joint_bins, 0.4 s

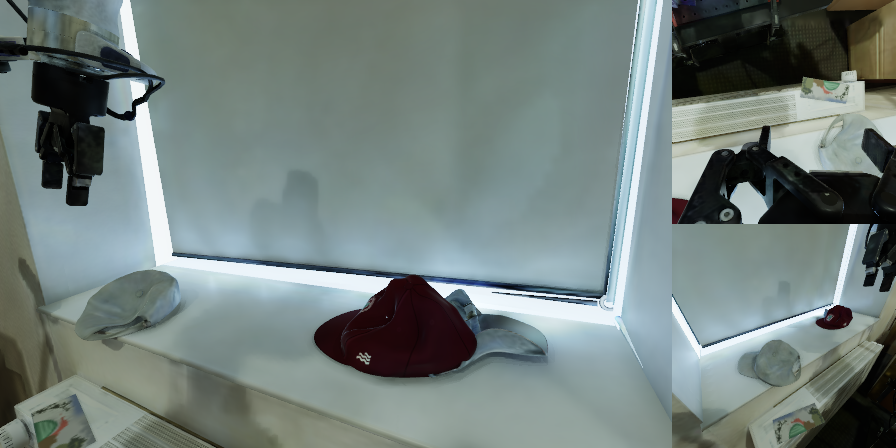R joints -1 -26 -2 -143 15 111 8, 381 37 301, -11 26 -96, 33 92 22, 87. Camera 57 -441 339, 94 28 -21, 28 -96 -5

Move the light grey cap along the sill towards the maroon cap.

131 148 144 139 124 146 156 255
